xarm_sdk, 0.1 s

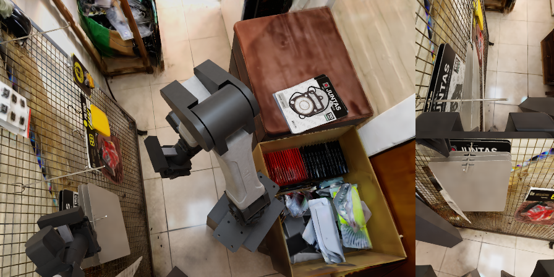R 241 -186 70, 29 65 -70, 87 -48 -8, 40. L 293 92 76, 46 -34 -82, -60 -80 0, 16. Camera 53 -116 889, 19 -26 -95, -79 -61 1
right.set_servo_cartesian([240.6, -185.8, 69.6, -173.1, -45.4, 56.2])
right.set_gripper_position(465)
left.set_servo_cartesian([293.3, 92.2, 75.7, -179.7, -35.0, -37.1])
left.set_gripper_position(187)

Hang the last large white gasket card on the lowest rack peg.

right.set_servo_cartesian([240.8, -185.9, 69.8, -173.3, -45.5, 56.4])
right.set_gripper_position(463)
left.set_servo_cartesian([266.6, 91.1, 113.1, -180.3, -33.3, -36.0])
left.set_gripper_position(565)
